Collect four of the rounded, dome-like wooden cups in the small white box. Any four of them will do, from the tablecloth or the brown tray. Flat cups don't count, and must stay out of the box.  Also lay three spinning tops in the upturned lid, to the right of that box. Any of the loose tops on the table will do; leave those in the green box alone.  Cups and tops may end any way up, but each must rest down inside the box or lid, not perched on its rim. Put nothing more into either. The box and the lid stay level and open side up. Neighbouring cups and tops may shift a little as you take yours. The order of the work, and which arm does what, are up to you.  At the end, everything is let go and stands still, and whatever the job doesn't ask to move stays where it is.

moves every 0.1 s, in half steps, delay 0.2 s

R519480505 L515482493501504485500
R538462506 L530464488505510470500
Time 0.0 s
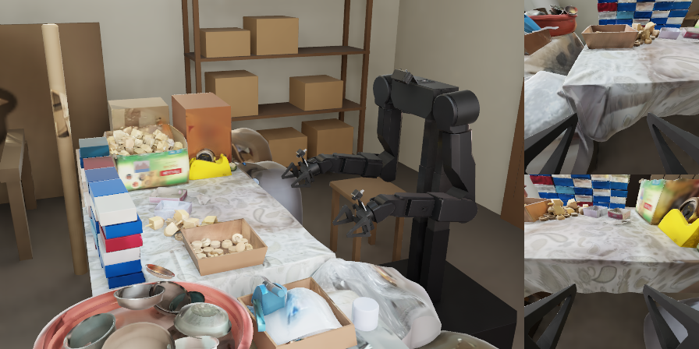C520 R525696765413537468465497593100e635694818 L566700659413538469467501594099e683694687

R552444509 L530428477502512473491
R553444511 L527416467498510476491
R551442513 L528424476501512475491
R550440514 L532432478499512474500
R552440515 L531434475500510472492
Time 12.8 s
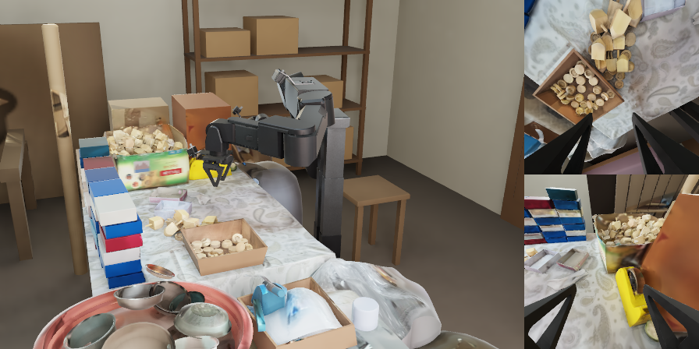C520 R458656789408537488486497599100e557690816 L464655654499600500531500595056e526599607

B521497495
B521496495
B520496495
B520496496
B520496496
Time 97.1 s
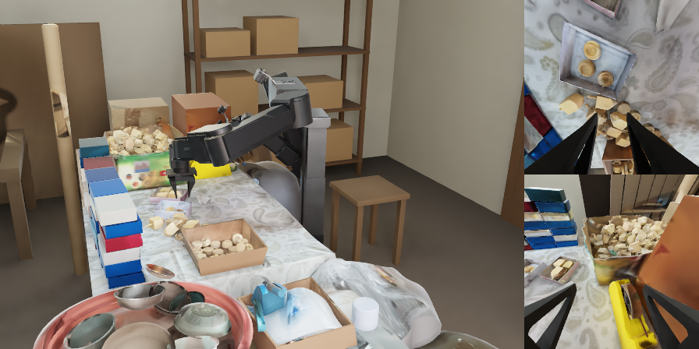C520 R443656793408537491490497599100e543690817 L431681685498600499594502533041e473605624

L545498452500466498500
L541494452500464500500
L543496454500464498504
L544498456502464498500
L545502454500464498500
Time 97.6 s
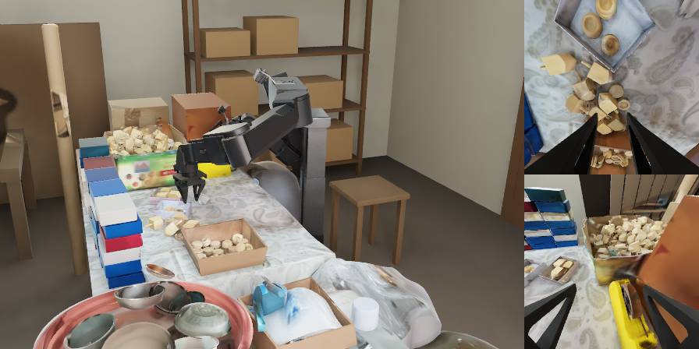C520 R443656793408537491490497599100e543690817 L440681673498600500578501562042e486603616

L545500454500464498500
L542500458502464498500
L542500456502464498500
L543498454500464500500
L540498456500462500500
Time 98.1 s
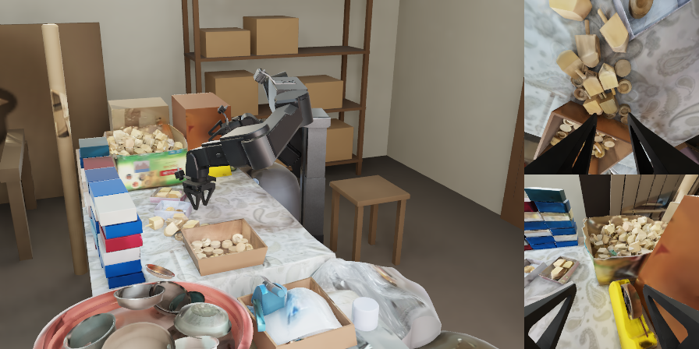C520 R443656793408537491490497599100e543690817 L450681661500600499553501585044e500602610

L542498458502464500500
L540498458502464500500
L541498454502462498500
L539498454500462500500
L539500454500464500500
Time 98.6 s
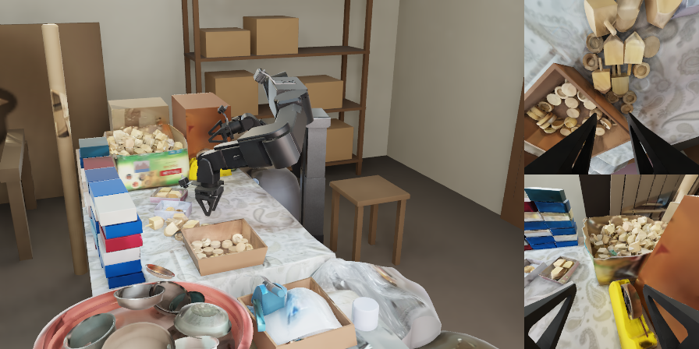C520 R443656793408537491490497599100e543690817 L459681650500600500522500598044e514600607

L542500456502466498500
L536510457500480500500
L528518462
L525524466
L515518471
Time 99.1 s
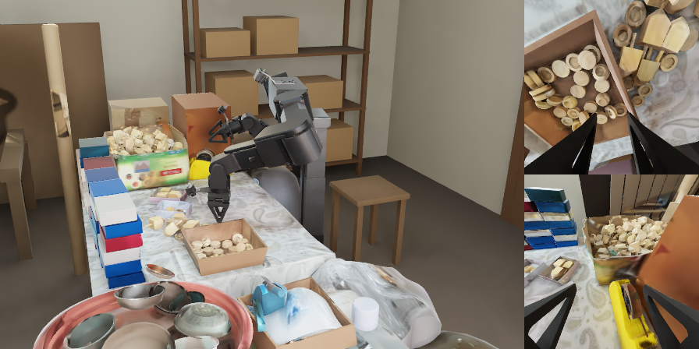C520 R443656793408537491490497599100e543690817 L467682641499600501501499600044e525597606

L508520479496496498500
L501522486
L503526488
L501522488
L499520490
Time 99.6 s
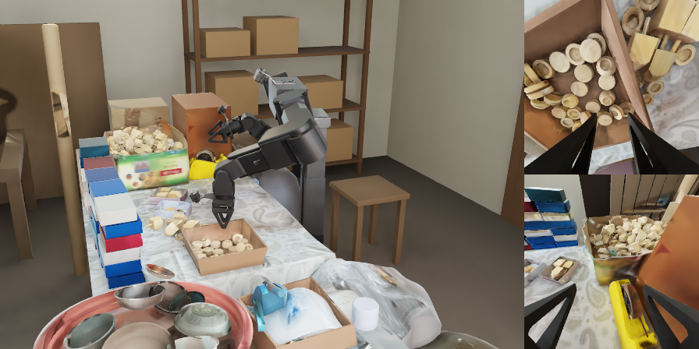C520 R443656793408537491490497599100e543690817 L470687638499600500500500600044e527597606

L499520492
L499522490
L501520492
L501512492
L499506492
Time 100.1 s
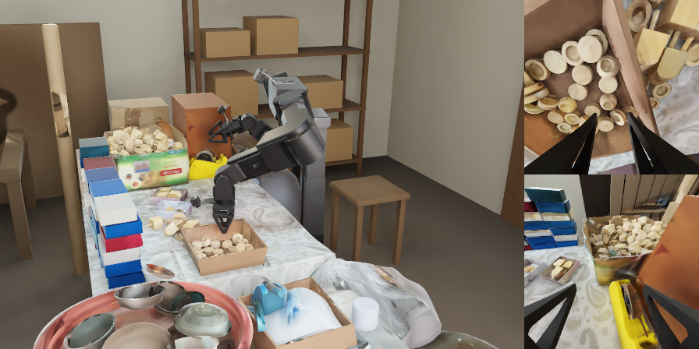C520 R443656793408537491490497599100e543690817 L470690637499600500500500600044e526598606

L497506492
L497506492
L499504494
L498504496
hold
hold
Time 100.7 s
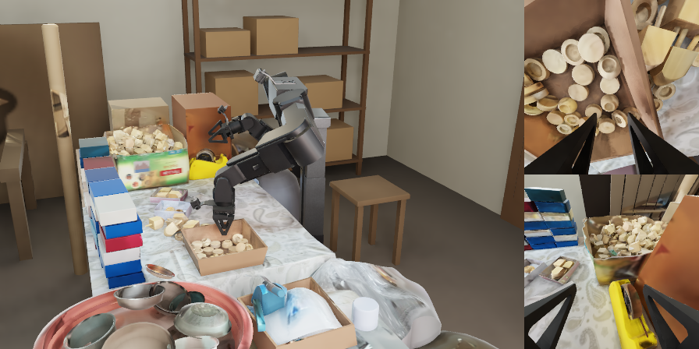C520 R443656793408537491490497599100e543690817 L470691637499600500499500600044e525598606

hold
hold
L500510498498496500500
L502522498494492499500
L504532500492488497500
L506534503494490497500
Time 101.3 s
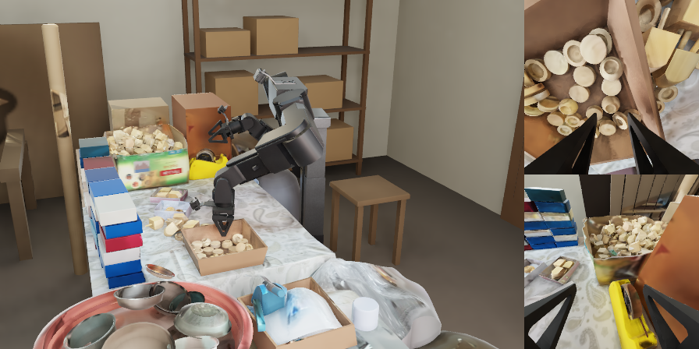C520 R443656793408537491490497599100e543690817 L470693636499600497496503600044e523599606

L506524505496494498500
L506520501
L502518500
L504518500
L506518499
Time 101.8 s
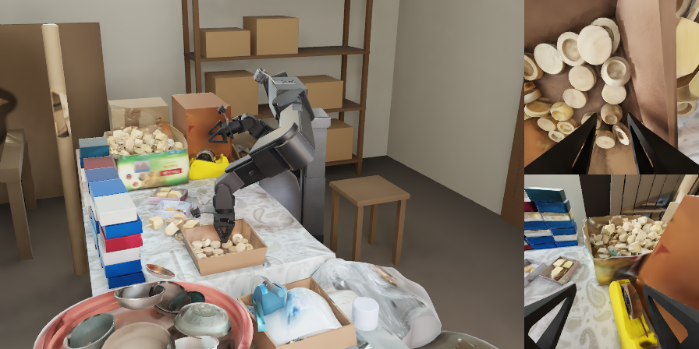C520 R443656793408537491490497599100e543690817 L470699636499600493492507599044e518602606

L504518500
L504518500
L502512500
L504506498
L504504500
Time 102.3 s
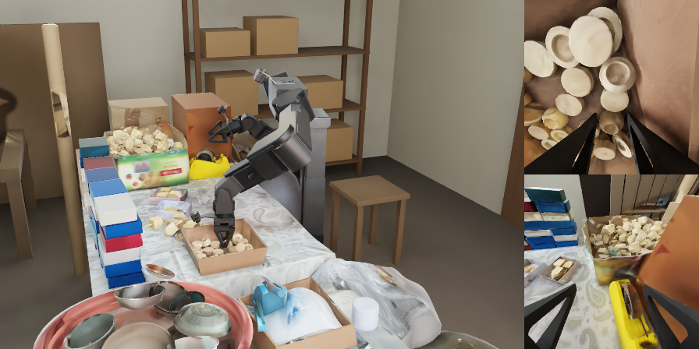C520 R443656793408537491490497599100e543690817 L470702636500600493491507599044e516603607

L504502500
L504502500
hold
hold
hold
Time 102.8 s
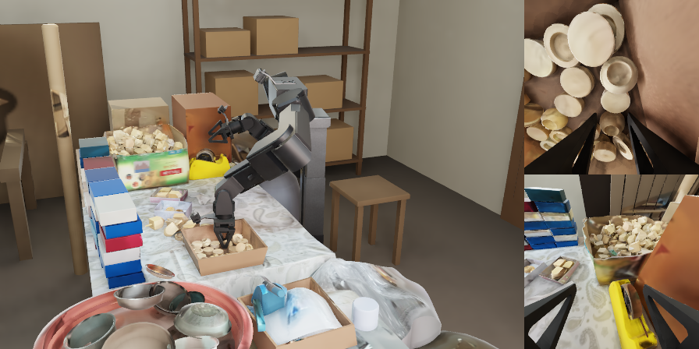C520 R443656793408537491490497599100e543690817 L470703635500600493491507599044e516603607

L504502500500498500496
L506500501
L504500500500500500490
L504500502500500500490
L502500502500500500490
L502500502500500500490
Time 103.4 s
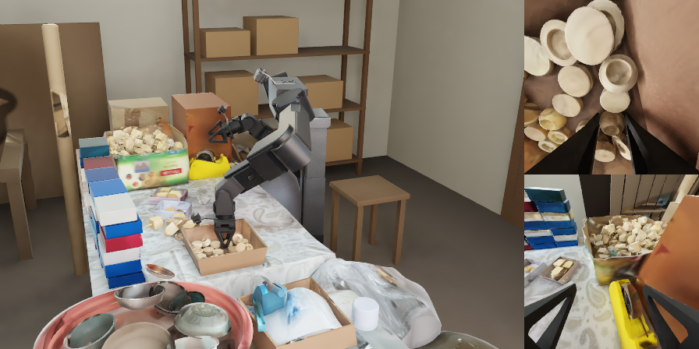C520 R443656793408537491490497599100e543690817 L470703636500600494491506599035e516603607

L504500502500500500495
L502500502500500500495
L502478500500500500495
L502456502500500500505
L492432503500506504500
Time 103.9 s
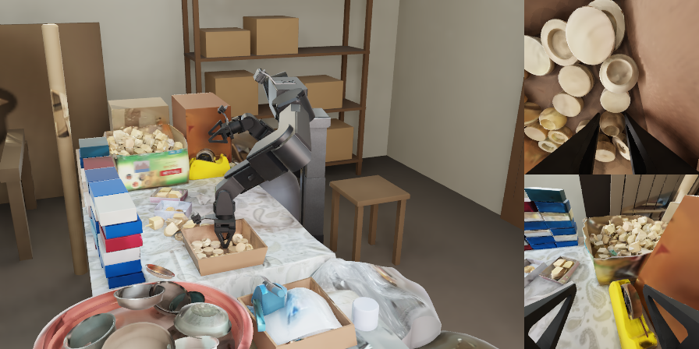C520 R443656793408537491490497599100e543690817 L472703636502600494490507599035e517602607

L482418504499510508500
L476422518501524508500
L475428526501538506500
L466444539502540504500
L458452544501538508500
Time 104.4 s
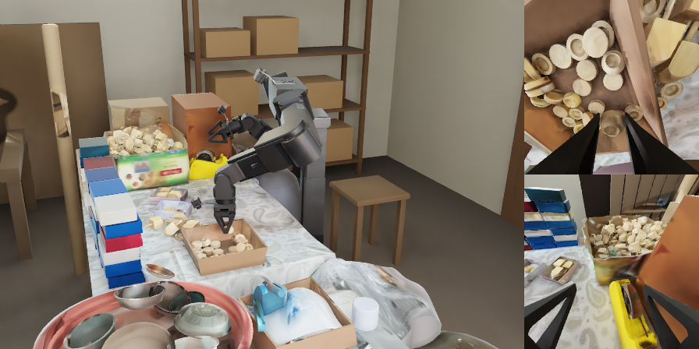C520 R443656793408537491490497599100e543690817 L471687638503600493507507600035e523599606

L455468554501542506500
L450480563501544506500
L450488563502544504500
L452488562502542504500
L448490557499540506500
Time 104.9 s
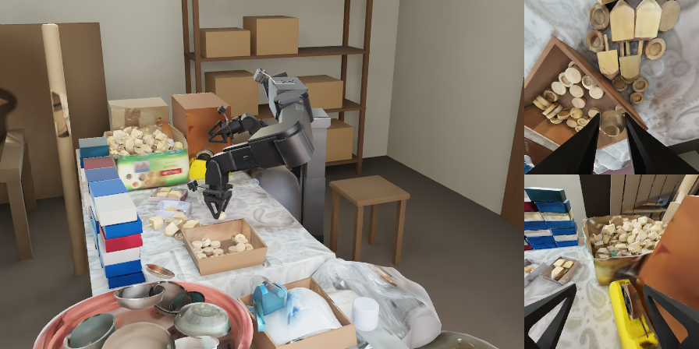C520 R443656793408537491490497599100e543690817 L463682650500600494540505591035e516599607

L446490555500540504500
L447492553500540504500
L443492549499538506500e438516518
L447492549500538504500e438514520
L447496551500538504500
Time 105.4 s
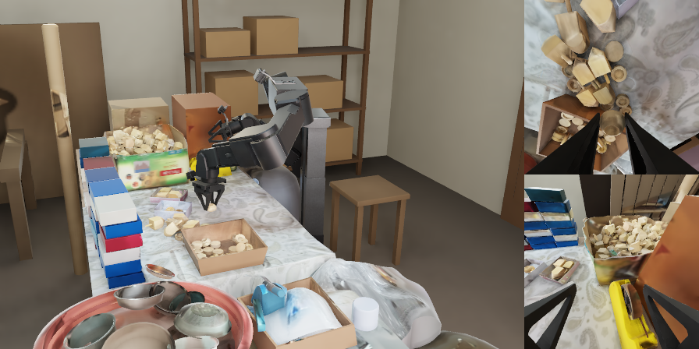C520 R443656793408537491490497599100e543690817 L454681665497600496571505570035e500602610

L449498549498540504500
L447494549498538504500
L445494549498536504500
L445494549500538504500
L445494549500538504500
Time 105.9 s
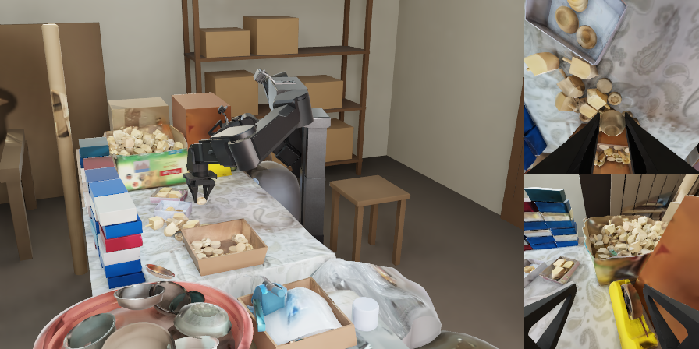C520 R443656793408537491490497599100e543690817 L445681679496600498591504541035e484604617

L443494547497536506500e431482547
L445496551497536506500e431478551
L445494549498538504500
L445494549498534504500
L441494548497528506500
